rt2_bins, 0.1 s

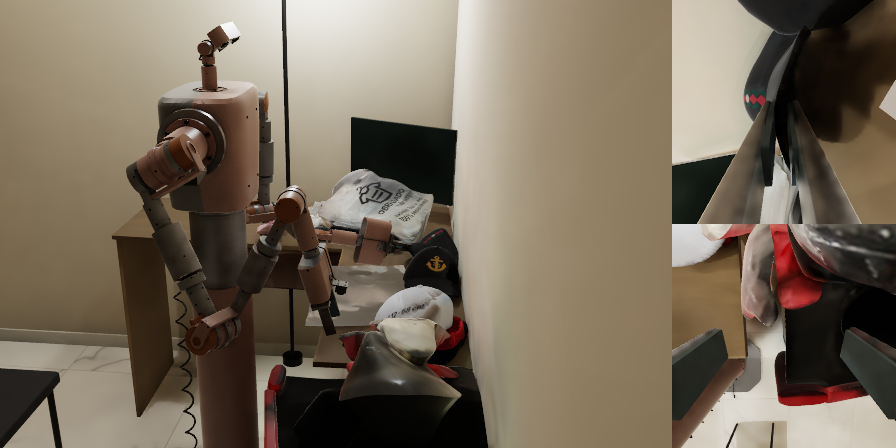R 370 -421 151, 27 -2 -96, 1 -100 2, 78. L 528 250 64, 90 37 -25, -23 -9 -97, 8. Camera 528 -1772 873, -10 93 -34, 99 11 0

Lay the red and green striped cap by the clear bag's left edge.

0 128 128 128 128 128 128 0 128 128 130 129 123 128 255
